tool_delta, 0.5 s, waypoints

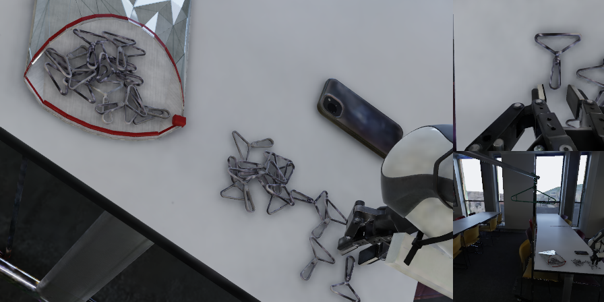R 567 683 340, 0 100 0, -97 0 26, 31. Camera 696, 41 76 50, 88 -47 0

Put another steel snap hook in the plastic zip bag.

R501501501500500500469
